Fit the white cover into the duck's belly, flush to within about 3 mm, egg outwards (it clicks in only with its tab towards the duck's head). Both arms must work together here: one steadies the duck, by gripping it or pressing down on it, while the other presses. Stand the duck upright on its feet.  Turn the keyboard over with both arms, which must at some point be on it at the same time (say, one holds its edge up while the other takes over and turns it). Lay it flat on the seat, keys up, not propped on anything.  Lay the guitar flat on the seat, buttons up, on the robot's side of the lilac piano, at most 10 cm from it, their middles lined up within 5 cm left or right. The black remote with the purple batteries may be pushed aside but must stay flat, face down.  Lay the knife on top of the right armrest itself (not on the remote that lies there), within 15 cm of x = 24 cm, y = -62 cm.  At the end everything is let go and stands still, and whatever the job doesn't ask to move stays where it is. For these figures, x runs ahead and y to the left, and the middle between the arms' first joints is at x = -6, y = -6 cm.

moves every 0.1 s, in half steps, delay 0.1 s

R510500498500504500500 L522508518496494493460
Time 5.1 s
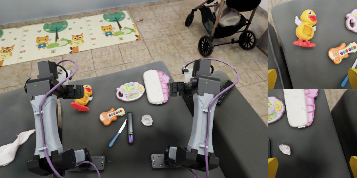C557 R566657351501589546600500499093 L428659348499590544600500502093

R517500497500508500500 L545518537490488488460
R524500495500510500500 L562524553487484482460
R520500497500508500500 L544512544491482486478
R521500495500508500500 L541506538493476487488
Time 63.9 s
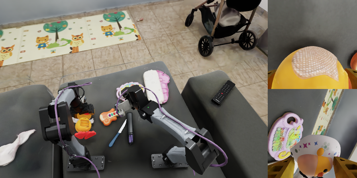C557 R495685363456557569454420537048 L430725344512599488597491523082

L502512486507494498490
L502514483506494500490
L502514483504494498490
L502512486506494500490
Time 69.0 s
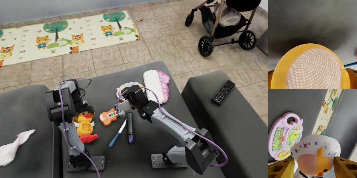C557 R495685363456557569454420537048 L431727337526581447595487527083

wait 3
L500470503504500501490
L499442501507500501490
L499412501509500503490
L501416496507500501490
L500408506511500503490
L500410517516500504490
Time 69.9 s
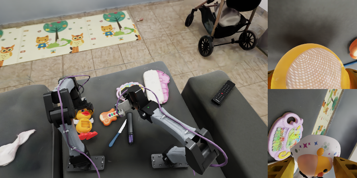C557 R495685363456557569454420537048 L430722341524585454596487526083

L499420521514500505490
L507416531523502508490
L515414536524504509490
L518418536524502509490
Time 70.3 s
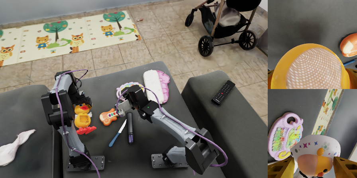C557 R495685363456557569454420537048 L428714349521591464596487525083

L532416542526504511490
L544416541526506511490
L551414542526506511490
L563418535527506509490
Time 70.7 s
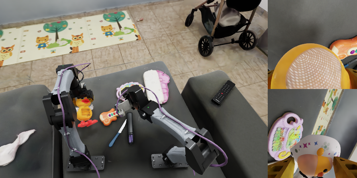C557 R495685363456557569454420537048 L432706358515596475597489520083

L570422528526506508490
L574428521526504508490
L573434536534504505490
L569440549541502503490
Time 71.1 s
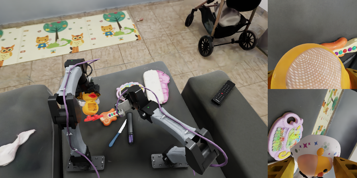C557 R495685363456557569454420537048 L442699364511598484599491514083

L554448556544500503490
L557448571552500500490
L563444579558502497490
L562444575556502496490
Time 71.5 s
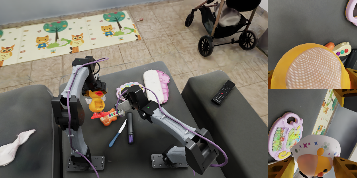C557 R495685363456557569454420537048 L451697368510599494599491511083

L570440572558502491490
L570442569556502490490
L568444565553502490490
L551450554546500492490
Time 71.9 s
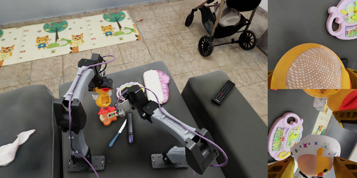C557 R495685363456557569454420537048 L461694375511599510599488507083

L545446551545500490490
L541444547542500490490
L542440545542500490490
L545438543542502490490
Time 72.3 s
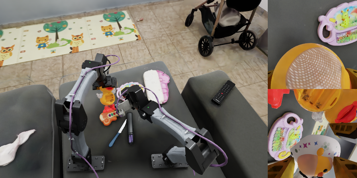C557 R495685363456557569454420537048 L466693378513597518599486505083

L541440538541502489490
L535440539538502489490
L532440539538500489490
L534438540538500489490
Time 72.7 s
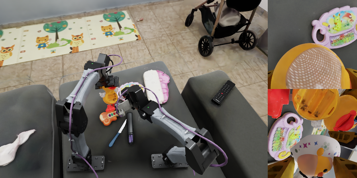C557 R495685363456557569454420537048 L470692380515596523599484503083

L537438540538502489490
L532438536538502489490
L526440533537502490490
L522440532534500491490
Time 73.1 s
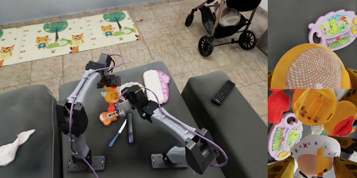C557 R495685363456557569454420537048 L472692381516595526599483502083

L519440532532500492490
L519442532532500492490
L519440532532502492490
L518446531529502492490
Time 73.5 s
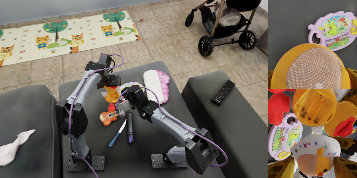C557 R495685363456557569454420537048 L472690381516595528598483502083

L514460529524500492490
L511478527517500494490
L508494521510500495490
L505500515
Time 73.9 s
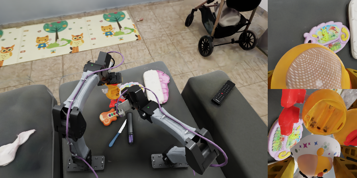C557 R495685363456557569454420537048 L474684384519591538598480500083

L503502508
L503502506
L501504501
L500504500
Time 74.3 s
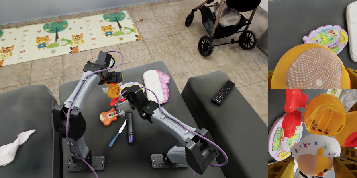C557 R495685363456557569454420537048 L474684385519590540598479500083

L500504500
L500504500
L500504500
L500504500
L500504500
L500504500
L500504500
L500504500
L500504500
hold
L500504500
R484498502503496500500
R469498504506492500500
R470498502506492500500
R462500505508490500500
R462502508510490498500
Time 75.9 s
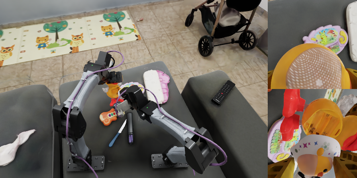C557 R492684362454556569454419535048 L474684385519590540598479500083

R461502510510490498500
R468500508508492497500
R475500512507496498500
R476500513507496498500
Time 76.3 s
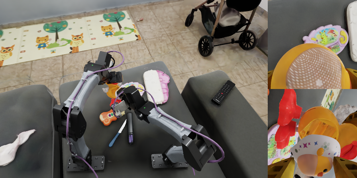C557 R488685362452555568452418532048 L474684385519590540598479500083

R476504516506498497500
R476508516504498496500
R476508516506498497500
R482506513506498497500
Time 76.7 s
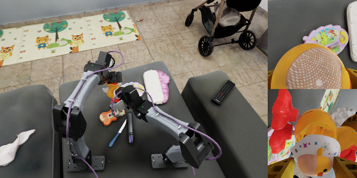C557 R486685364451554568452418531048 L474684385519590540598479500083

R485504510506498497500
R489502509506498497500
R490502507
R490504507
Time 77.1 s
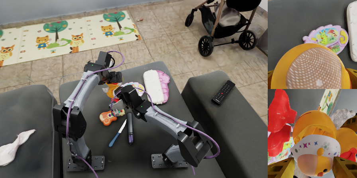C557 R485686365451554569453417530048 L474684385519590539598479500083

R492504506
R493504504
R496500504
R497498503
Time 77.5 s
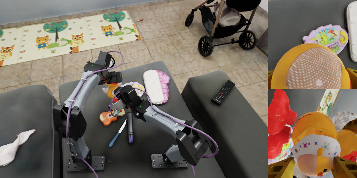C557 R484686365451553569451418529048 L474684385519590539598479500083

hold
hold
hold
R499504501
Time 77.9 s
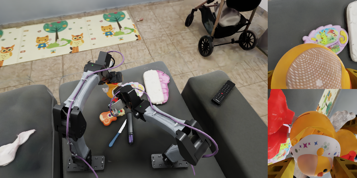C557 R484686365451553569451417528048 L474684385519590539598479500083

R494506503
R492506506
R490506507
R490504507
R492504509
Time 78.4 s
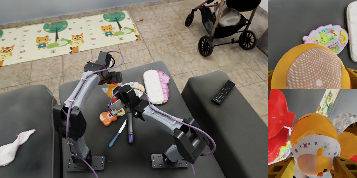C557 R483687366451554569450418529048 L474684385519590539598479500083

R492502509
R490502507
R489502509
R488504510 L503498497
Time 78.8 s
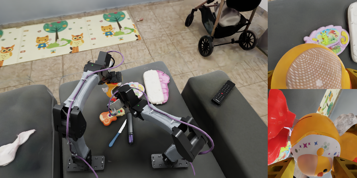C557 R482688367451554569450418529048 L474684386518590540598480500083

R488506510 L506498497
R488506510 L506500497
R488506510 L507498496
R486506512 L508498494
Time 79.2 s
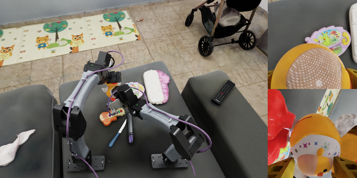C557 R481689368452554569450418529048 L473684386517590540598481501083

R487504507 L508498494
R489502506 L508498494
R492500503 L508498494
R492500503 L508498494
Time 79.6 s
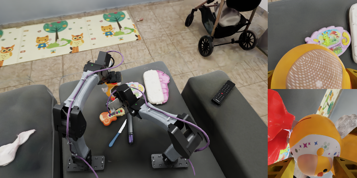C557 R480690369452554569450418529048 L473684386518590540598480501083

R492498503 L508498494
R492498503 L507498496
R492498503 L507498496
R492498503 L507498496
R492500503500498503514 L507498496
R489500503500498503507 L507498496
R490500505 L505498494
R492500503
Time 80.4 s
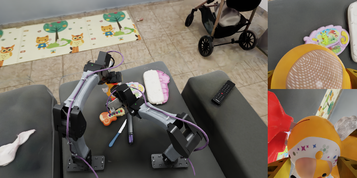C557 R480690370452554569450419529058 L474685386519590540598479500083

R490500505
R489500506
R490500505 L503498497
R492500503 L504498496
R493500502 L504498496
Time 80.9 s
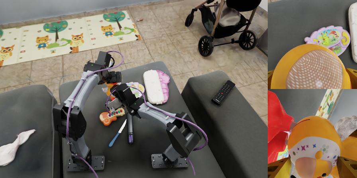C557 R479690370452554569450419529057 L473684386518590540598480500083

R493500502 L504498496
R493500502 L504498496
R493500502 L504498496
R493500502 L504498496
R493500502 L504498496
R493500502 L504498496
R493500502 L504498496
R493500502 L504498496
R493500502 L504498496
R507484481500500503504 L504498496
R523468461 L504498496
R537454441 L504498496
R539454441 L503498497
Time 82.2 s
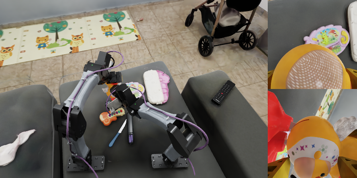C557 R480689369453554569449419529060 L474685385520590539598479499083

R538460434489506512500 L493498504502496504490
R533476430478514518500 L483498509504492507490
R528504430462522519495 L482498510504492507490
R526534434451528520495 L482496513506494508490
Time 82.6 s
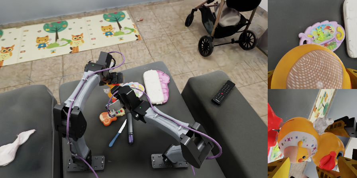C557 R481679361448550569457415529060 L477685384523590536597476498083

R524554446445534517492 L464498515510496504490
R521554451444536519492 L445498517514500502490
R517548456445540520492 L435498516518504498490
R513546460447540519500 L427492513523508497490
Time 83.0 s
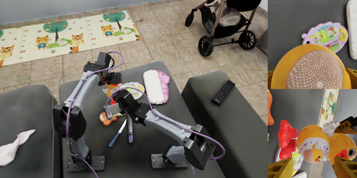C557 R481683354450558564471419551049 L473686384521590537597478500083

R510546463448542517500 L434478512527512495490
R512550464447544516500 L445468511531518493490
R513552463448544514500 L449468510534520493490
R513550463448546514500 L449472507532520495490
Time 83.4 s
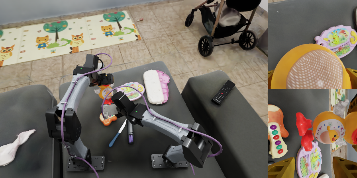C557 R478687349452565558489430570047 L461687385522588542597477499083

R513550463449546513500 L448474503534520496490
R515548464451548511500 L449472501535520498490
R516548463451550508500 L452470499537520499490
R517548461452550507500 L452468499538520500490
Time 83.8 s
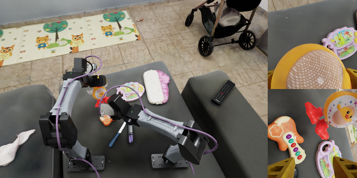C557 R476692345455572552509446583047 L451686383525584549597475493083

R519548463453552506500 L455468498540520502490
R522548463453554506500 L456470497540520505490
R523548464455554504500 L459470494540518507490
R524546463456556503500 L460470493540518507490
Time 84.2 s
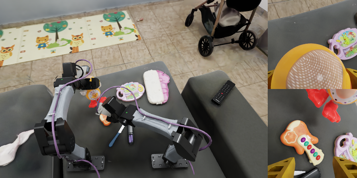C557 R473697341459579546531464588047 L442685381526578557596477487083

R524546463458556501500 L462470491540518507490
R526546461459556500500 L462472491541518509490
R529544461460558498500 L466476490541518512490
R530544462460558495500 L468478487540520513490
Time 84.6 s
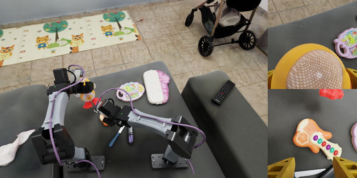C557 R471701336464584541552482584047 L434685377526573564597481483083

R531542461462560494500 L470478488541518514490
R533542462463560493500 L470480488541518514490
R537542461464560491500 L471490487542518517490
R540542461466562490500 L474496487542518517490
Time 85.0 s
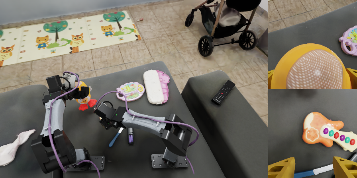C557 R470705332469589535571497570047 L428686373525567570597486478083

R540540461469562490500 L481508491537516516490
R541540459470562488500 L487516496534516516490
R544538459473562485500 L495520506532514513490
R546536460474564484500 L497524511529514511490
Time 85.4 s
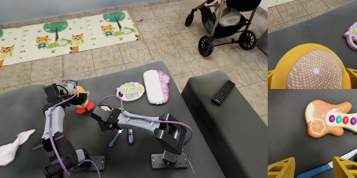C557 R469710328475592530587507549047 L425693369525563574596491475083

R548534463475564482500 L499514516526512511490
R551534463477566481500 L498506517524510509490
R556532464478566479500 L498508517520510508490
R556532464480566478500 L498514514517510505490
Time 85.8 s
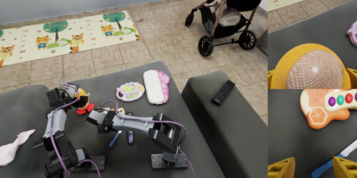C557 R467713323481595525596513524047 L425697369524560576596495473083

R560530463481566476500 L500512511516508504490
R560528463484566476500 L500504508516508504490
R564526461487566474500 L499498507513508504490
R564524461488566472500 L499498507513508504490
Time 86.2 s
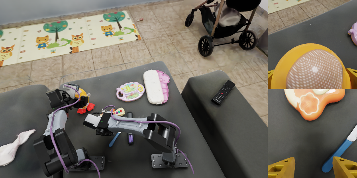C557 R467716319488597522599514495047 L425699370524558577596496473083

R564520473491550472500 L500498506511508503490
R569518477494548472500 L500498506513508504490
R570514478495546470500 L500498506510506504490
R570514475495544470500 L500498506507504504490
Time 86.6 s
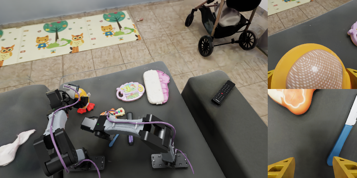C557 R467718315493598519595512472047 L425699370526557578596497471083

R569514474498542470500 L497498506506502503490
R573514475498542470500 L497498503
R573512475498544468500
R570510481498536470500
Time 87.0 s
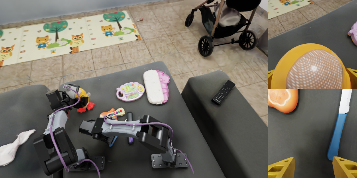C557 R468719312498598518589510455047 L425699371526555579595499470083

R569506488498526470500
R571504492498516470500
R571504492498510470500
R568504492498508470500
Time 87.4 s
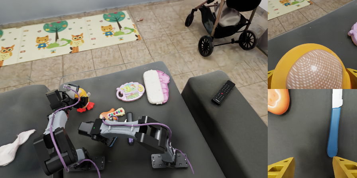C557 R468720311500598517584510447047 L425699371526555580595499469083

R568504492498506470500
R563504494499506472500
R556504493499504475500
R548504493498502479500
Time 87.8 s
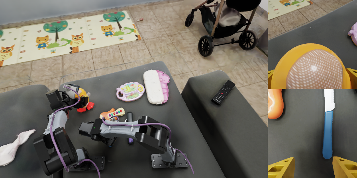C557 R471720311505598518583506444047 L425699371526555580595499469083

R539504493497500483500
R528506494497498486500
R521506495498498490500
R514506497497498494500
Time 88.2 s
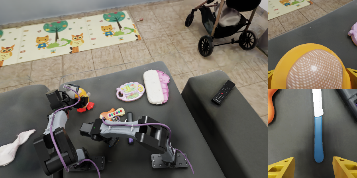C557 R475720311511598517583501444047 L425699371526555580595499469083

R507504498
hold
hold
hold
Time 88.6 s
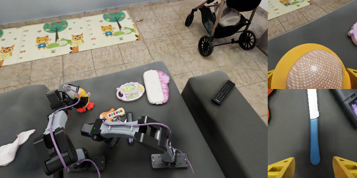C557 R477720310513598517583499444047 L425699371526555580595499469083

R501510501 L500502500
R504520504 L500504500
R503526506 L500508500
R495528509500498506500 L500510500
R486528512502498510500 L500508500500500500514
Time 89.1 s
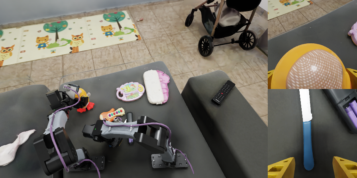C557 R480723310517597516583495444047 L425699371526555580595499469083

R485530513502498510500 L500508500500500500511
R483530515502500510500 L500508500499500501510
R481528515502500510500 L500514497
R481528515502500510500 L498510487493498499500
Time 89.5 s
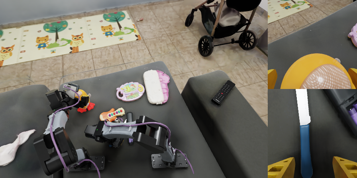C557 R481727310517597516583495444047 L425698372526552581595501469092

R482528513502498510500 L495504482493498499500
R482528513502498510500 L492490471493498499500
R482526513503498508500 L490478458493498499500
R479518513502498510500 L492466451493500499500
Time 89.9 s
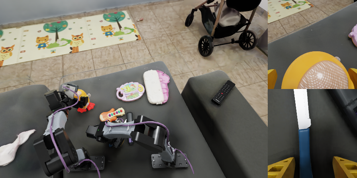C557 R482731311517597516583495445047 L424697370525552581595500470092

R481510512503500508500 L494462451493502499500
R482504510503500508500 L497468459491504497500
R482504510502500507500 L500472465491504497500
R483504509502500507500 L503478467491504497500
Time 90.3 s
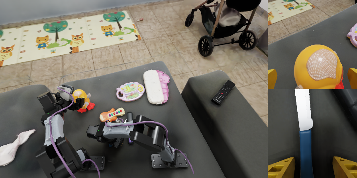C557 R481733311516597516583495445047 L421691365524552582596501471092

R483504509502500507500 L505482469491504497500
R485500508502500507500 L506482473493504499500
R489500506502500507500 L505482477493504499500
R492500503 L505482477493504499500
